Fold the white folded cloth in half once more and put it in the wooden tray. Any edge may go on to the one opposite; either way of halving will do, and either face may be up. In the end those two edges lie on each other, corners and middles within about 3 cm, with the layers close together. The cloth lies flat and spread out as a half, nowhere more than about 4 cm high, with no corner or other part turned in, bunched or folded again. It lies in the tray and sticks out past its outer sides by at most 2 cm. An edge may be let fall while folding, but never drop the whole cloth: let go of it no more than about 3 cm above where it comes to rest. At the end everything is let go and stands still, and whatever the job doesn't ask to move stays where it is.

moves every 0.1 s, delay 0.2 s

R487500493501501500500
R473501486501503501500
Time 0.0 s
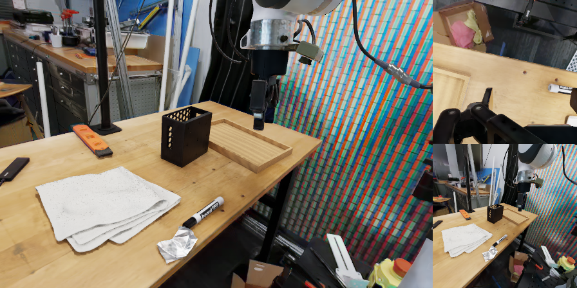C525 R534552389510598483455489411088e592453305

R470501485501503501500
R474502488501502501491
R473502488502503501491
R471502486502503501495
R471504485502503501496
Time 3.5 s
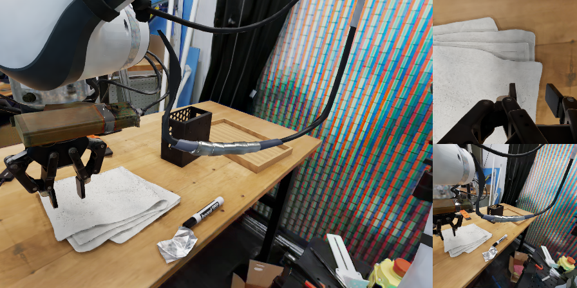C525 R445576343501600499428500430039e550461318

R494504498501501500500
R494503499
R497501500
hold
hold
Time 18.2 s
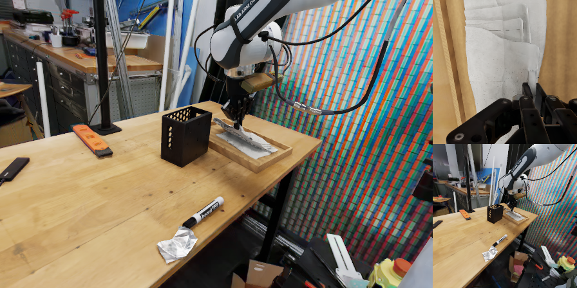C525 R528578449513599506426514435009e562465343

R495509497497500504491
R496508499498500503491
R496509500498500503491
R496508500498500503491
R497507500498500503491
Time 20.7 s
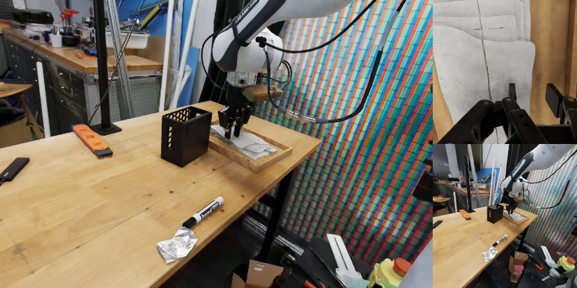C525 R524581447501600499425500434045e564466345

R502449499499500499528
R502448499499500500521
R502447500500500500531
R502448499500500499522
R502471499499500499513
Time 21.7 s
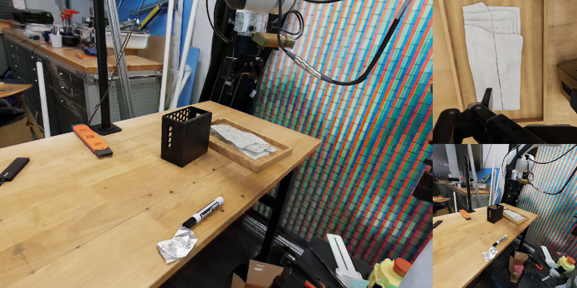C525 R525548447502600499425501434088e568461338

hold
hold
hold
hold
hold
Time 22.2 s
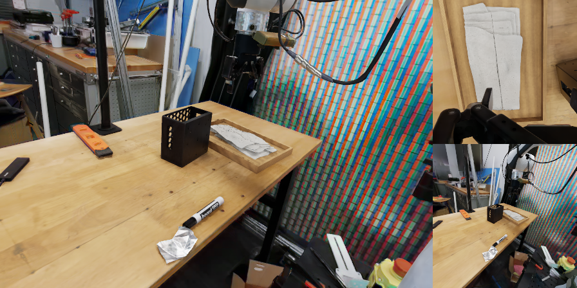C525 R525548447501600499425500434088e568461338

hold
hold
hold
hold
hold
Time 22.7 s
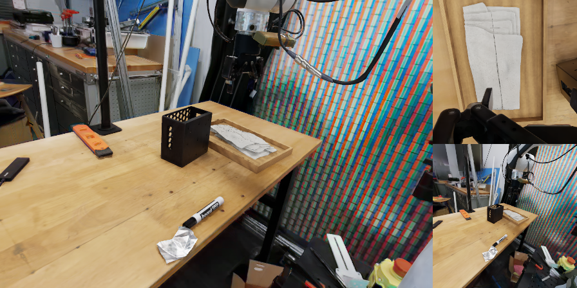C525 R525548447501600499425500434088e568461338

hold
hold
hold
hold
hold
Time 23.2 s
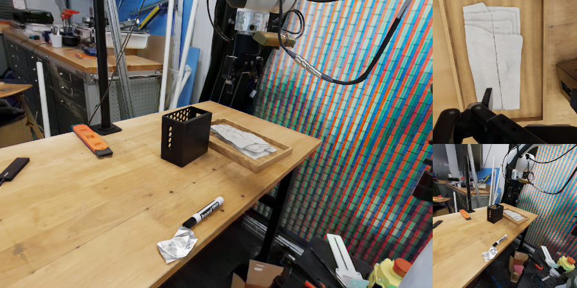C525 R525548447501600499425500434088e568461338

done
